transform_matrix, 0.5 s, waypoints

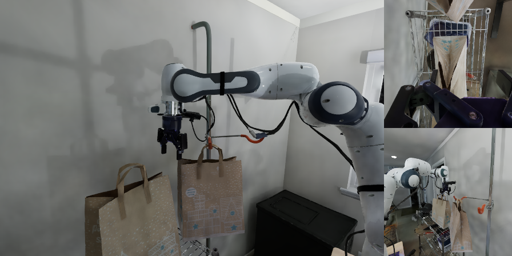R 629 210 365, 3 2 -100, -100 -1 -3, 88. Camera 79 658 605, 69 -70 -17, -71 -70 1
matrix: 0.015 -0.999 0.028 0.629 -1.000 -0.014 0.017 0.210 -0.017 -0.028 -0.999 0.365; gripper: 0.088

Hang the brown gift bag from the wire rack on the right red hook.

matrix: 0.053 -0.998 0.037 0.660 -0.998 -0.052 0.029 0.248 -0.027 -0.039 -0.999 0.344
